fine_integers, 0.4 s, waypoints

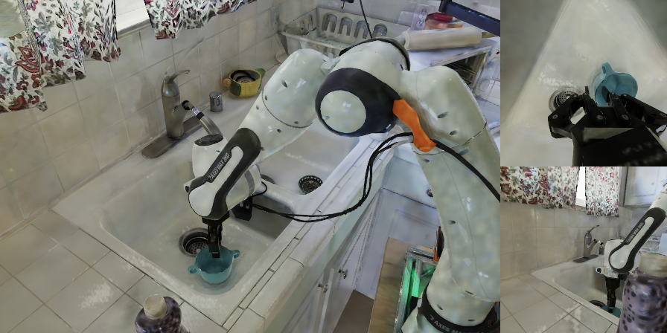R 564 -65 -152, -5 11 -99, -38 92 12, 37. Camera 194 579 733, 30 -72 -62, -92 -39 0
56419,-6528,-15185,6006,-30458,-1820,3668

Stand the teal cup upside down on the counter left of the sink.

56722,-6537,-15156,6033,-30504,-1801,0
